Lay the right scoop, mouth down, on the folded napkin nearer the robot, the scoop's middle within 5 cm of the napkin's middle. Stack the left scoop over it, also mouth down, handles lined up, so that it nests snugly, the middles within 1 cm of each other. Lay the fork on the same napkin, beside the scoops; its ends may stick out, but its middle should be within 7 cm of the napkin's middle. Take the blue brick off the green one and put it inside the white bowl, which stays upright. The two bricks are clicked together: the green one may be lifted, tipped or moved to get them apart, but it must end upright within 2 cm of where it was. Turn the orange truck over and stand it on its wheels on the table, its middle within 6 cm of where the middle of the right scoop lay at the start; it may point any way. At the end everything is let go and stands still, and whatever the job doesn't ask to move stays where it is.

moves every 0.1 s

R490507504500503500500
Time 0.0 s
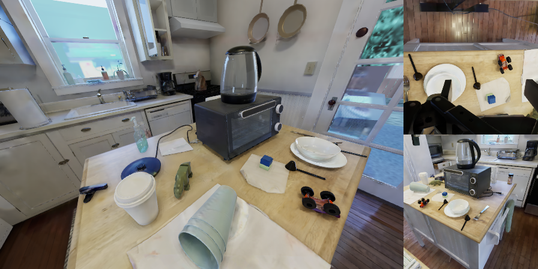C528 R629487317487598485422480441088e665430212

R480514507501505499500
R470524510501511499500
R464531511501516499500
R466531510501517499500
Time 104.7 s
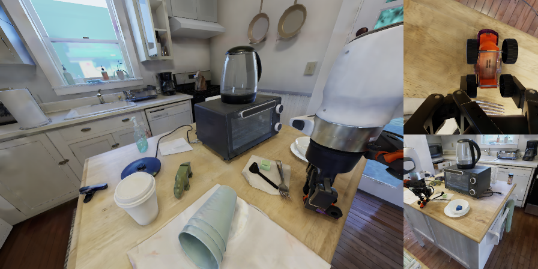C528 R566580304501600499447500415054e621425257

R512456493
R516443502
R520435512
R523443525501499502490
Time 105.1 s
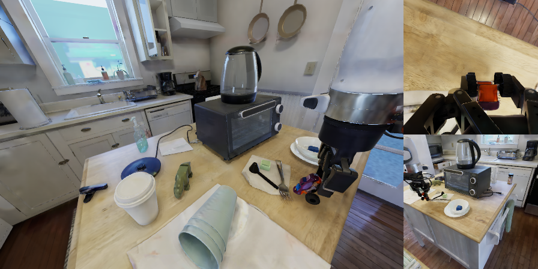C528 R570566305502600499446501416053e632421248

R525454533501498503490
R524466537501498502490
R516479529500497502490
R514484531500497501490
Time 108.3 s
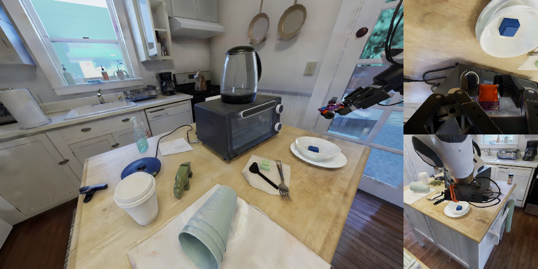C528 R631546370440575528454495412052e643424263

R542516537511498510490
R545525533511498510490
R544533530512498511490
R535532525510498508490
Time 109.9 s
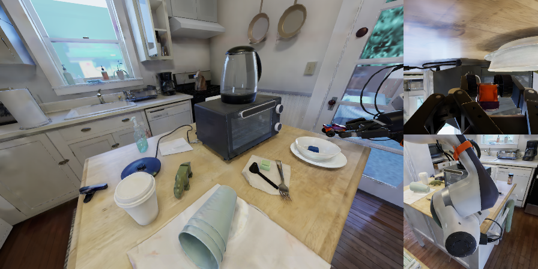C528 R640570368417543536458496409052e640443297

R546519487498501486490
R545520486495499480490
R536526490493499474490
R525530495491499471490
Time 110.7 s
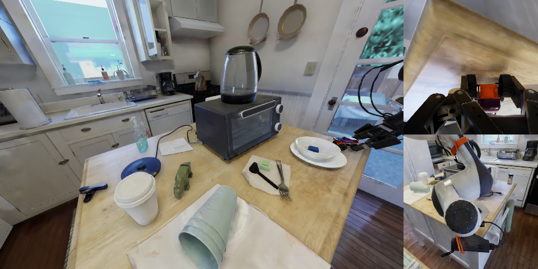C528 R651583363439576524459497409052e633442296

R514504501499501491520
R518501500501502493519
R518500500501502494520
R515501501501501494512
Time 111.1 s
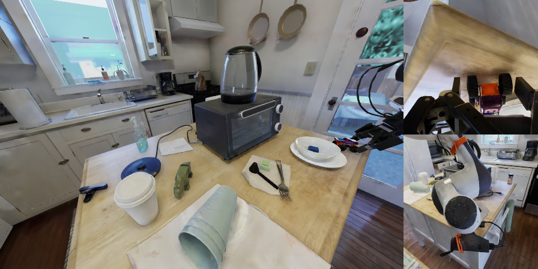C528 R653584362442578524458497409069e632442295

R509500502501500495500
R504500502501499497500
hold
hold
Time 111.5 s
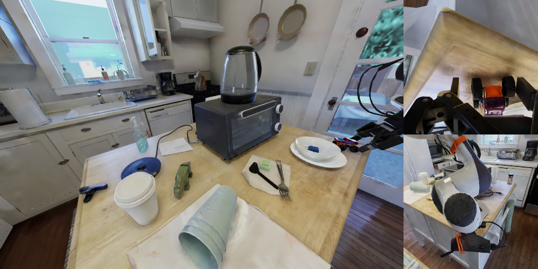C528 R655584363445580525458499409072e631442295

hold
hold
hold
hold
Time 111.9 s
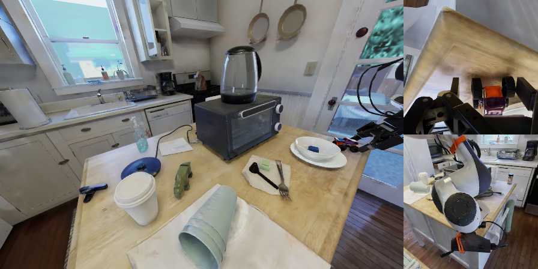C528 R655584363445580525458500409072e631442295

R500484500
R500468500
R499453501
R497443502
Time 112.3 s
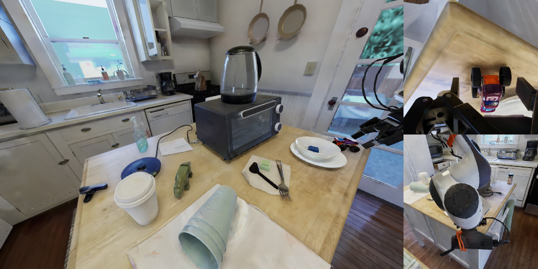C528 R656579363446581523461500408072e632439292

R495437501500503502516
R494435500500504502516
R493452499500504502513
R492470499500504503500
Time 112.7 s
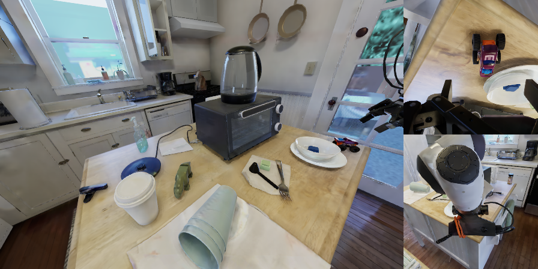C528 R656561363446580525460501408088e637429277

R493486498500503503500
R496497498498502501500
R498501500498502500500
R499501502498502499500
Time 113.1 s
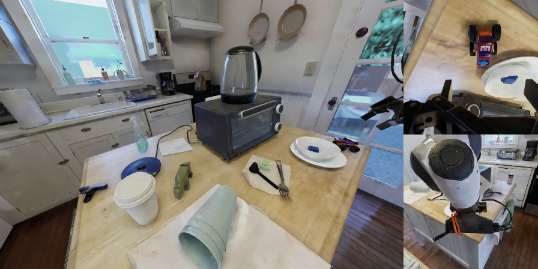C528 R655559362445579525460501409087e640427273

R500500502
R500499502
hold
R501499501
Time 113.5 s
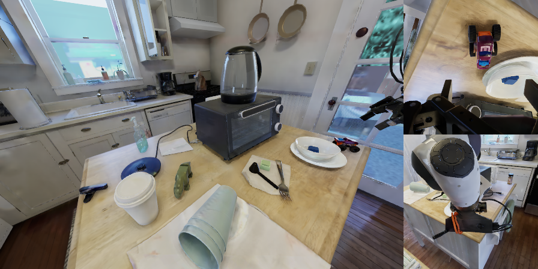C528 R655559363446580525458500409087e639427273

R501499501
R501499501
R501499501
R501499501
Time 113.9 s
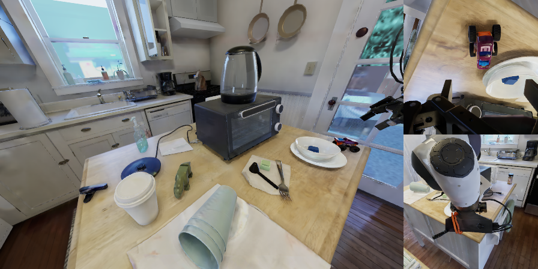C528 R655559363446580525458500409087e639427273

R501499501
R501499501
hold
hold
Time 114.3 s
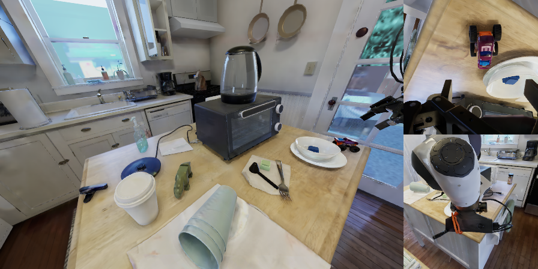C528 R655559363446580525458500409087e639427273

hold
hold
hold
hold
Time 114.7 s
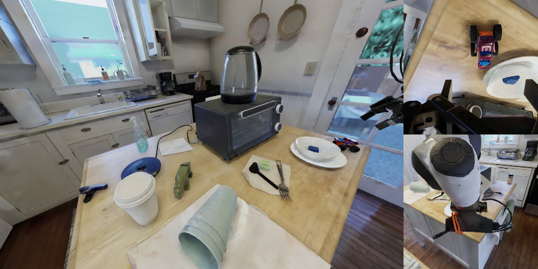C528 R655559363446580525458500409087e639427273

done
